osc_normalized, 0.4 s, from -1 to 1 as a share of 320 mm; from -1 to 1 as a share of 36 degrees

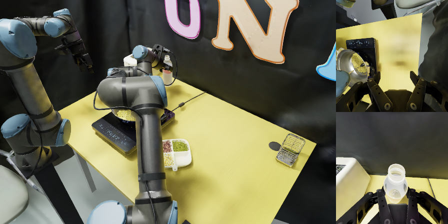R 839 212 151, 76 7 -65, 9 -100 0, 55. L 437 437 225, 1 -26 -96, 0 96 -26, 87. Camera -120 -666 912, 56 52 -65, 67 -75 -2

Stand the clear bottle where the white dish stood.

[-0.001, 0.000, -0.043, 0.000, 0.000, 0.000, 0.64, 0.000, 0.000, 0.000, 0.000, 0.000, 0.000, -0.99]
